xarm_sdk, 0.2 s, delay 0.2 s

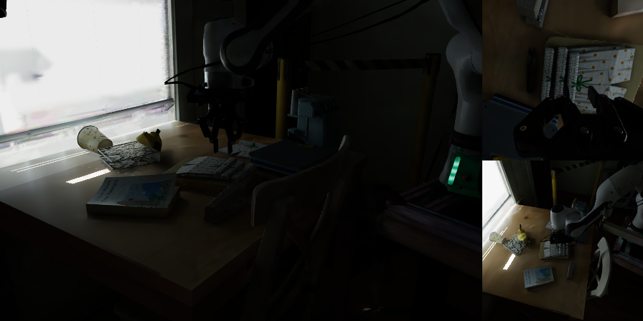R 473 457 100, -1 0 -100, 82 58 -1, 38. Camera -438 1104 449, 75 -58 -33, -62 -79 0
arm.set_servo_cartesian([473.0, 456.8, 99.8, -179.2, -0.2, 125.4])
arm.set_gripper_position(369)

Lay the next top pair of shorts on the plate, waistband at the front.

arm.set_servo_cartesian([471.7, 455.0, 97.9, -179.9, 0.3, 124.3])
